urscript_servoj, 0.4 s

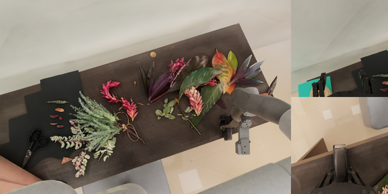R joints 56 85 -109 -88 -66 -43 14, 162 -498 24, -18 4 -98, 25 97 0, 24. L joints 7 25 -19 -116 -9 56 -32, 475 338 249, 81 -19 -56, -25 -97 -3, 72. Camera 115 -140 1018, 26 -8 -96, -28 -96 0
servoj([0.9715, 1.4919, -1.9037, -1.5419, -1.1535, -0.7573, 0.2475]) # right
rq_move(171) # right
servoj([0.1192, 0.4398, -0.3263, -2.0320, -0.1498, 0.9699, -0.5622]) # left
rq_move(0) # left

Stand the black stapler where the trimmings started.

servoj([1.0220, 1.5895, -1.8586, -1.6343, -1.1390, -0.8389, 0.3029]) # right
rq_move(213) # right
